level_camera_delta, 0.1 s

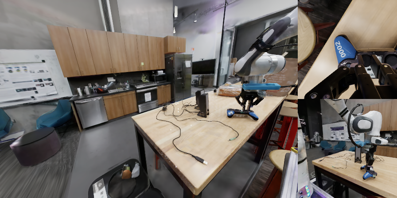R 619 301 570, -3 100 -9, -89 1 45, 20. Camera 364, -3 30 95, 100 9 0

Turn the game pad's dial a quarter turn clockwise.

R502505499501504500480
